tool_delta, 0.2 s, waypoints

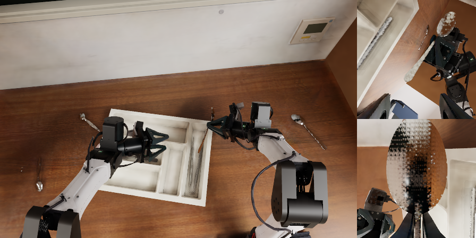R 103 782 365, -88 35 31, 34 94 -10, 9. L -61 748 287, 88 39 27, 22 -84 49, 47. Camera 917, -2 89 45, 100 2 0

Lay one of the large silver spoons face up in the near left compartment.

R465445516524484517491 L474525498485483510501
